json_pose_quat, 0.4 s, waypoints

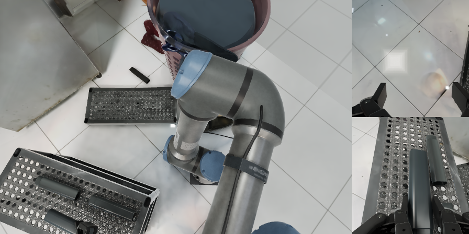R 417 -46 430, 60 -38 -70, -31 -92 24, 35. L 373 297 488, 48 1 -88, 0 -100 -1, 88. Camera 149 -203 999, 1 -30 -95, -100 -3 0
{"right": {"position": [0.417, -0.046, 0.430], "rotation": [0.169, 0.917, -0.103, 0.346], "gripper": 0.035}, "left": {"position": [0.373, 0.297, 0.488], "rotation": [0.006, -0.969, 0.000, -0.247], "gripper": 0.088}}

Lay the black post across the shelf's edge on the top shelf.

{"right": {"position": [0.419, -0.029, 0.390], "rotation": [0.169, 0.914, -0.095, 0.356], "gripper": 0.020}}
